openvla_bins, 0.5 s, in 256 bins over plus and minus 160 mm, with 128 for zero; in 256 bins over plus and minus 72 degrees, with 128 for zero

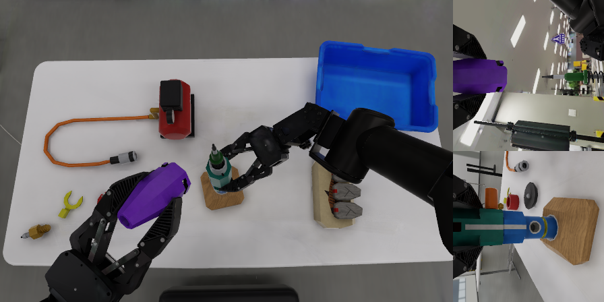R -16 59 691, -76 51 40, 45 86 -24, 46. L -82 48 372, 61 -79 -1, -78 -60 18, 44. Camera 849, -1 -27 -96

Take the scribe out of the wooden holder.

123 125 129 128 127 128 86 129 126 132 125 126 128 81
